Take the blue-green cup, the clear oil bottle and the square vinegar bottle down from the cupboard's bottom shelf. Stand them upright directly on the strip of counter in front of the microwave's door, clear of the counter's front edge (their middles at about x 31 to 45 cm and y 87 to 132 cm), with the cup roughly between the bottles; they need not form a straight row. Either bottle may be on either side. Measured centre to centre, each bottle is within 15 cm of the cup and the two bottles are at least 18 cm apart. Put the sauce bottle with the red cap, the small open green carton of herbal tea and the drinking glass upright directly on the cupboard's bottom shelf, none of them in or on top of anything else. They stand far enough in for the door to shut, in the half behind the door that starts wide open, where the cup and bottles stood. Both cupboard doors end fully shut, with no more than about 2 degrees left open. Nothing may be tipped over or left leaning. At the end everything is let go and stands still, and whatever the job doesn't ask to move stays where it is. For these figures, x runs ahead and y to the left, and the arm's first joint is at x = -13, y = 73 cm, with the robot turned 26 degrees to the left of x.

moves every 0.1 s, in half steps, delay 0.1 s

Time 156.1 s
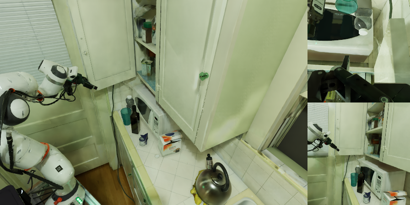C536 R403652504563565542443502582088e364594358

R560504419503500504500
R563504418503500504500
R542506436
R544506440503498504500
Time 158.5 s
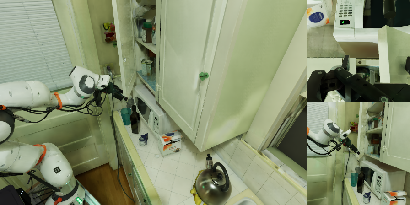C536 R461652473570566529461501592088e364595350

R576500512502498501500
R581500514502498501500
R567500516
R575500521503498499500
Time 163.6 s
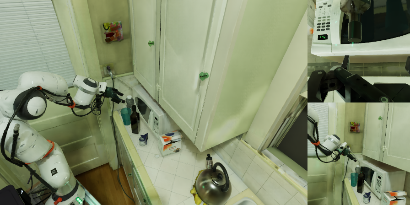C536 R451674496578557525470499596088e377592373

R438566518498502495500
R448556515
R449562518499502497500
R452564522500502496500
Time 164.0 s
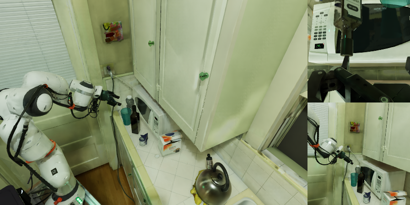C536 R444681498579555525471499596088e380592377

R452566522
R451578523499500497500
R451586523497500496500
R457582520
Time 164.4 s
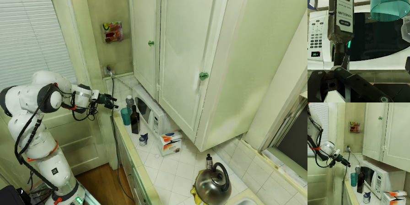C536 R437691502581552525471499596088e386594384

R460590519497500496500
R463594521
R467590519
R468596517498502499500
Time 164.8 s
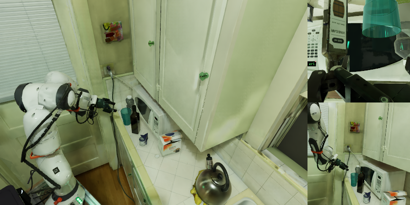C536 R432703505582550526471499596088e394597394

R471598516497502496500
R474592515
R477590513497500496500
R481580510
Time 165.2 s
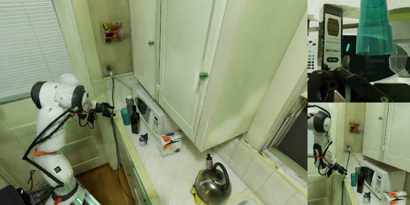C536 R429714507583549526471498596088e401603403

R485568508
R486556504
R488540500
R490532497496500495500
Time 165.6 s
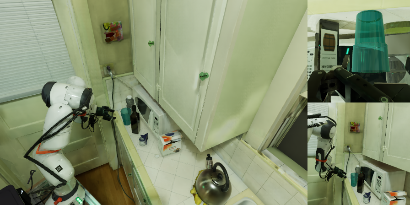C536 R427723509583548526471498596088e404608410

R489528494496500495500
R489526492
R487526491
R490526490
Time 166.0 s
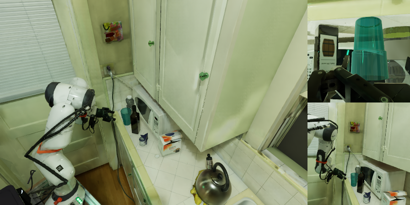C536 R427727509584548526471498596088e405611413

R490526490
R492520489
R492514489
R493508492
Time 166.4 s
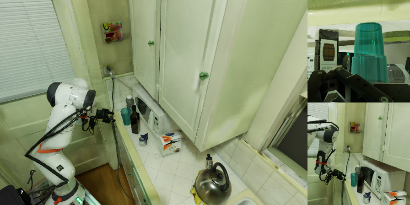C536 R426729509584548526471498596088e406612415

R493506492
R493504492
R495504493
R498504492
